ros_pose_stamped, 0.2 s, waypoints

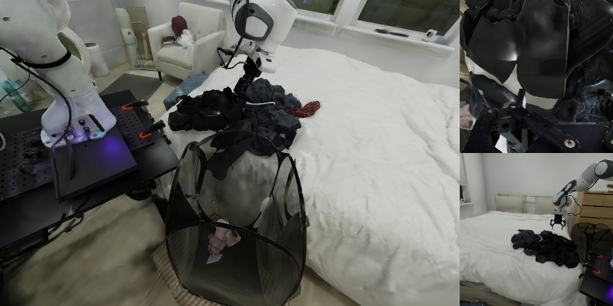R 537 -193 253, -14 29 -95, 91 41 -1, 88. Camera 49 -698 638, 47 49 -74, 79 -61 9
pose: {position: {x: 0.5367, y: -0.1933, z: 0.2526}, orientation: {x: -0.536, y: -0.828, z: -0.083, w: 0.140}}
gripper: {position: 0.0876}

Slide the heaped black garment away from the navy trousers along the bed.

pose: {position: {x: 0.5435, y: -0.1979, z: 0.2469}, orientation: {x: -0.527, y: -0.832, z: -0.094, w: 0.146}}
